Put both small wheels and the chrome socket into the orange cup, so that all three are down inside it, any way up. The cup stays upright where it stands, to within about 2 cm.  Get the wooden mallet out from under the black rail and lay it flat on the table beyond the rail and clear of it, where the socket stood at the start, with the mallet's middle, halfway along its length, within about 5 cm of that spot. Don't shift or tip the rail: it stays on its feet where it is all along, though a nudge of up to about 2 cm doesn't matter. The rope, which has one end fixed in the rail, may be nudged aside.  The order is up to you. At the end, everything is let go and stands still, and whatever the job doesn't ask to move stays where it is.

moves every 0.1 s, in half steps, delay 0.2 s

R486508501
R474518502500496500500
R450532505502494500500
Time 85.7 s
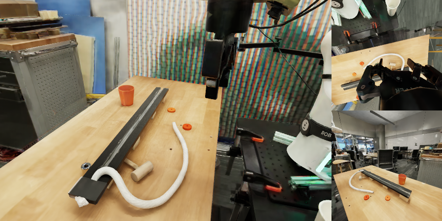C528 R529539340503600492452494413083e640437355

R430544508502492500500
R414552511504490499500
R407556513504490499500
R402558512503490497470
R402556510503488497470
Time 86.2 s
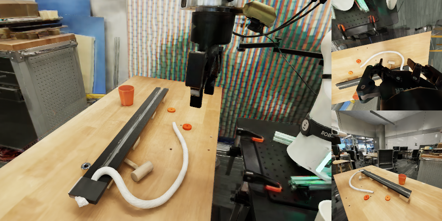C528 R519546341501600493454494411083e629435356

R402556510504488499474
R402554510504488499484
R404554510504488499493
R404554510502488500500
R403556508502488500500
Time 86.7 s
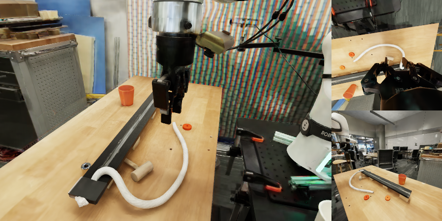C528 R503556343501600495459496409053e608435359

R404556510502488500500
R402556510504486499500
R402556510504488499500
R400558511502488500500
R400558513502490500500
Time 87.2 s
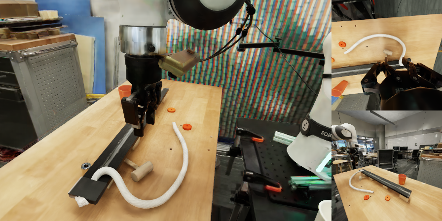C528 R489565344501600497465497407053e591440362

R401560515502490502500
R401560516504490501500
R401560515504490501500
R402560512504488501500
R402560512504488501500
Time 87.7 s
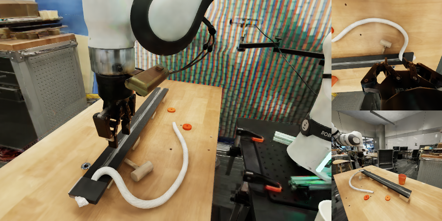C528 R472575345501600498470498405053e574450365

R406560511504490499500
R428546510504492499500
R439542510503492497500
R447538512505492497500
R454534513505494497500
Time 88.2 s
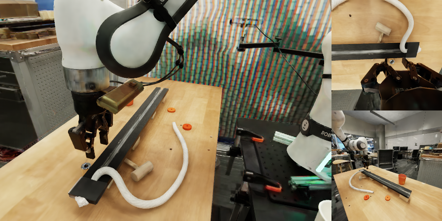C528 R459584346499600498473498404053e562459367

R460530513505494497500
R470528511505496497500
R476526512505496497500
R482522512505496495500
R484520512505496495500
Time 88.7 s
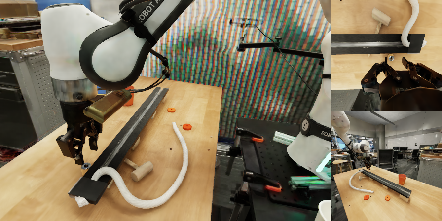C528 R451590347498600498474497403053e556467367

R486518511505496495500
R491518512505496497500
R494520512505496497500
R498516511505496497500
R498512511505496497500
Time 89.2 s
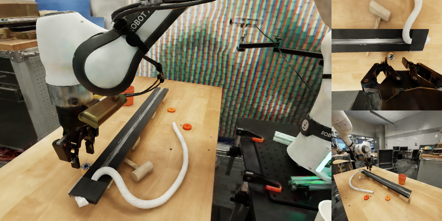C528 R449593347499600497474497403053e553470367

R498508511505496497500
R498504511505496497500
R500504510505496497500
R501504512505496497500
R502504510505496497500
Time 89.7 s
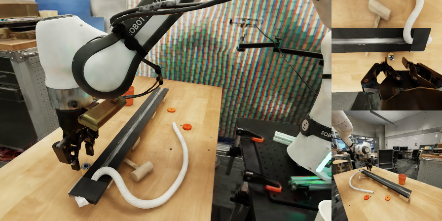C528 R449594347499600498475498403053e553471366

R501502506
hold
hold
hold
hold
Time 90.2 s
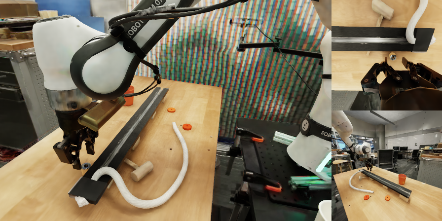C528 R449595348501600500476500403053e552472366

hold
R500516502
R501534504
R500540502
R496540501
R491530498
R489520496
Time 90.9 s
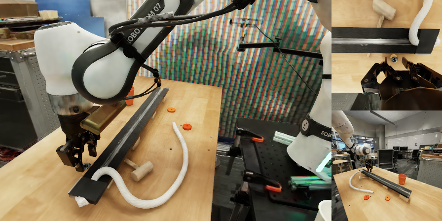C528 R450598349503600501476501403053e551473366

R489510496499500506500
R489504496499500506500
R489502496499500506500
R489500496
R491500498499500504460
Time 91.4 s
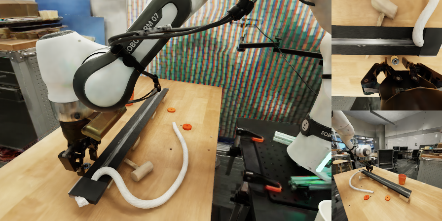C528 R450601349503600501477501403053e550475366

R493502497499500504460
R498502498498502502460
R500502500498500502460
R502502500500500500469
R504502499500500500473
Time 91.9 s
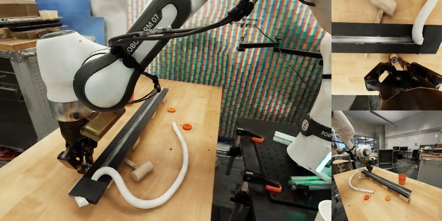C528 R448601348500600500477500403027e550475366

R504502499500500500473
R504502499500500500473
R504502499
R504502499
R504502499
R504502499
R504486501
R504470501
R507452523
R509436547
R513430573
R521432590
R526442595
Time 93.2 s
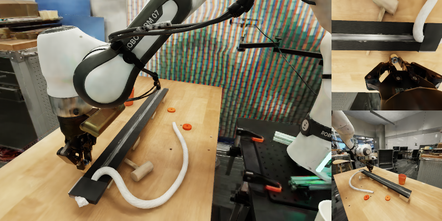C528 R447598351499600501477500403027e551474367

R529450592497500495490
R530454587496500493490
R529456584496500493490
R527456584494500493490
R527456582495500495490
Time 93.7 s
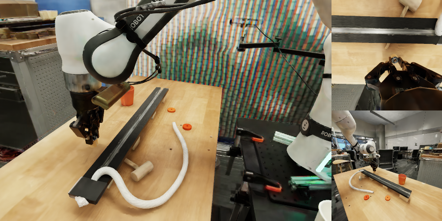C528 R448591372498600502477502403027e555469374

R527456580495500495490
R527456580495500495490
R527456580495500495490
R524456579495500495490
R522456579495500495490
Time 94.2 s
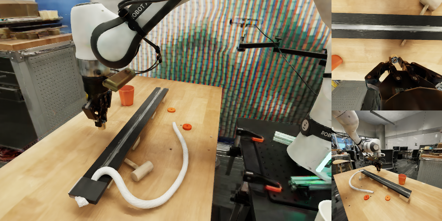C528 R450588388498600502477502403027e557467380

R520454579493500495490
R516454578493500495490
R514454581493500495490
R512454581493500497490
R510456580493500497490
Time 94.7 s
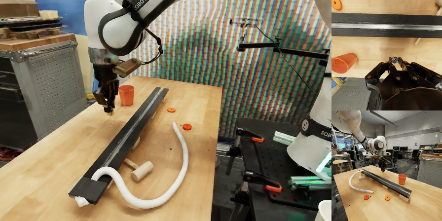C528 R453583408499600503476502403027e560466385

R510458580493500497490
R508458580493500497490
R506460579493500497490
R503462577491500498490
R501466578491500498490
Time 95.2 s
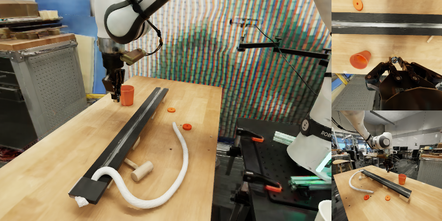C528 R455578426499600504476503403027e562466391

R500470580491500498490
R498472582491500498490
R496476583491500498490
R494480583491500498490
R494496581492500500490
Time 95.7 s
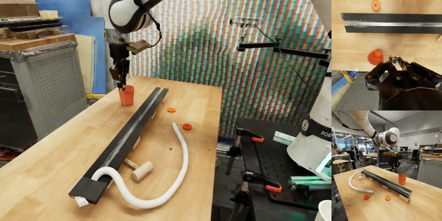C528 R458573443500600504476504403027e563469396

R492510582492498500490
R492536565490498500490
R490554547490500500490
R489546525490500500490
R486544509492500500490
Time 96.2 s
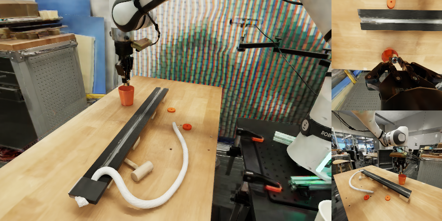C528 R459577458501600503476504403027e561476402

R484536502492500502490
R484530500495500503490
R484526500495500503490
R484516500495500503490
R484512500
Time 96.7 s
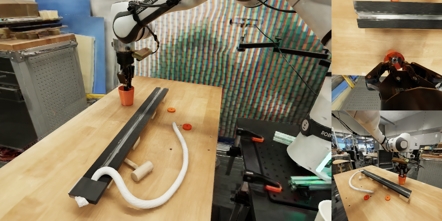C528 R459586459502600502476502403027e559482404

R484508502
R484508502
R486510501
R486506501
R486506501
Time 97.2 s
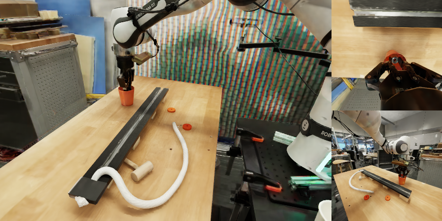C528 R459591459502600501476502403027e558485405

R486506501
R486502501
R486498501
R488494501
R488492501
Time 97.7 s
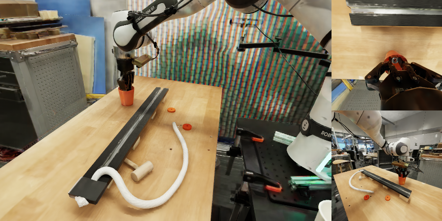C528 R459593459502600501476502403027e557486405

R490492500
R494494499
hold
hold
R505502497
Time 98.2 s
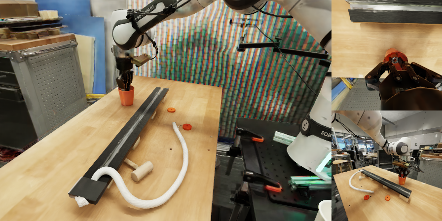C528 R457592460500600500476500403027e557487405

R505500497
R503500497
hold
hold
hold
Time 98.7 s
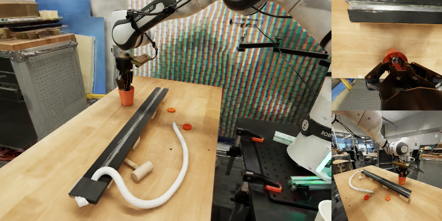C528 R457592459501600500476500403027e557487405

hold
R502500500500500500514
R502498500500500500506
R502500500500500500506
R502500500
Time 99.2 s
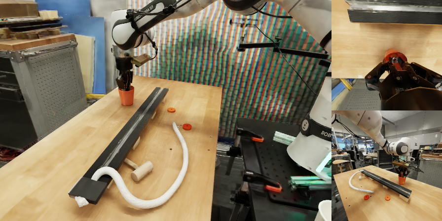C528 R457592459501600500476500403031e557487405

hold
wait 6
R502484500
R502468500
R504438499
R506414499
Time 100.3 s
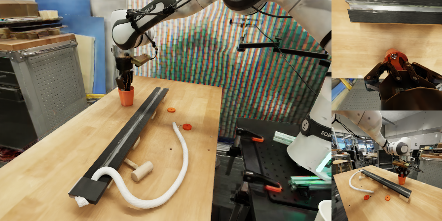C528 R457592460501600500476500403033e558486405

R533418490
R560434484
R589464476
R606486472
R612498468
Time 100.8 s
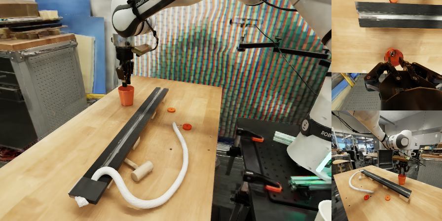C528 R461580459501600500476500403033e561478403

R613504464
R612504462501498504535
R612502460503498503535
R610500460503498503531
R608500461503498503522
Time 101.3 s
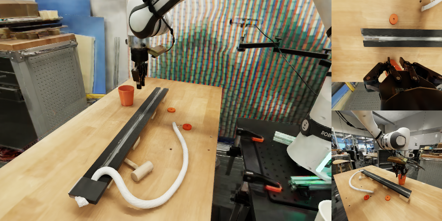C528 R479582455502600499476499403046e570464401

R606500463501498506513
R605502464
R601508467
R595514468
R568508472503498505500
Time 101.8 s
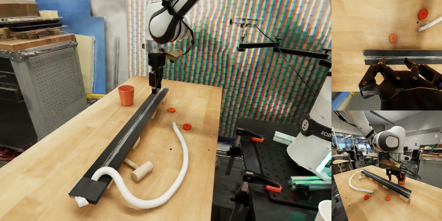C528 R498585451502600498476499403068e579455397

R552514476503498505500
R537516481503498505500
R531520485503498505500
R524516488503498505500
R517514492503498505500
